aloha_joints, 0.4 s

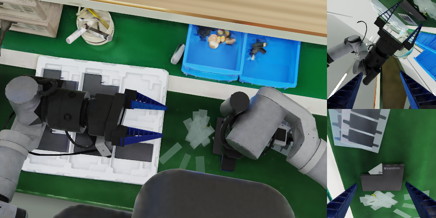R joints -37 -38 54 -108 -44 87 65, 266 -105 22, 0 1 -100, -100 0 0, 102. L joints -7 25 -7 -75 119 87 -17, 257 52 168, 0 -100 0, 78 0 -62, 79. Camera 137 26 1137, 15 2 -99, 16 -99 0
[-0.117, 0.433, -0.131, -1.308, 2.082, 1.520, -0.305, 0.76, -0.644, -0.659, 0.942, -1.889, -0.759, 1.512, 1.127, 0.99]

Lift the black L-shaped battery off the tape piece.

[-0.117, 0.433, -0.131, -1.308, 2.082, 1.520, -0.305, 0.78, -0.639, -0.651, 0.951, -1.868, -0.750, 1.495, 1.119, 1.00]
